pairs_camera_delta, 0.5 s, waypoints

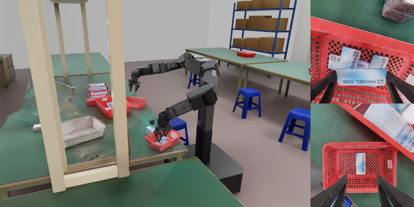R -211 -121 2235, -16 99 0, -92 -15 35, 49. L 46 231 1583, -8 91 39, 53 -29 79, 82. Camera 807, 0 -94 -34

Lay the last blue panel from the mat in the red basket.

R: position x=+0 y=+0 z=+0 rotation rx=+0.0 ry=-0.1 rz=+0.0 grip=+1 | L: position x=+4 y=+16 z=+3 rotation rx=-0.8 ry=+0.7 rz=-0.5 grip=-4
